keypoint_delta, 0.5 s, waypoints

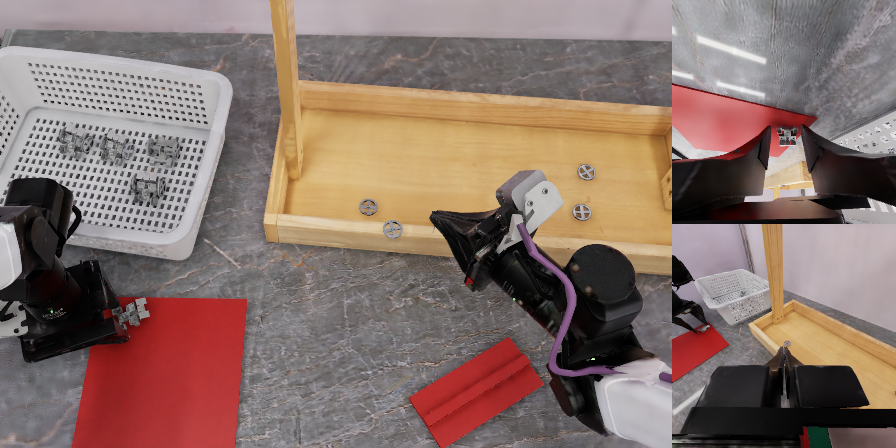R 117 681 373, -65 1 76, 76 0 65, 0. L -283 823 304, 0 100 -3, -35 3 94, 45. Camera 841, 0 88 47, 100 0 0

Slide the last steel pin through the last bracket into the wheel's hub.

R500500500503500503497500497 L501500501500500507502501498
